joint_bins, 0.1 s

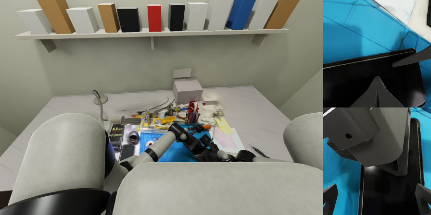R joints -1 74 -55 -121 36 11 8, 329 -158 41, 47 43 -77, 63 -78 -5, 86. L joints 2 6 -43 -93 -6 56 -41, 368 -158 24, -10 -69 -72, -81 -37 46, 0. Torso joints 658. Base. Camera 63 59 683, 69 0 -72, 0 -100 0

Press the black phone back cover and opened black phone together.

126 137 126 122 129 125 129 251 128 128 128 125 128 130 128 0 128 128 128 128
